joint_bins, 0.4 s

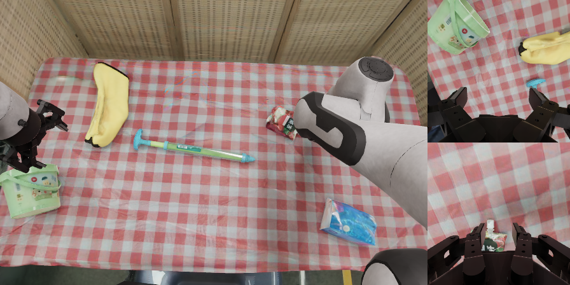R joints -1 28 -3 -113 2 141 53, 612 -288 88, 0 0 -100, -97 22 0, 39. L joints -27 -23 42 -140 18 121 -117, 422 378 277, 0 0 -100, 97 -25 0, 85. Camera 263 5 864, 33 2 -94, 11 -99 2

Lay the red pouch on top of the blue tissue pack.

129 136 129 136 128 128 130 117 128 128 128 128 128 128 128 255
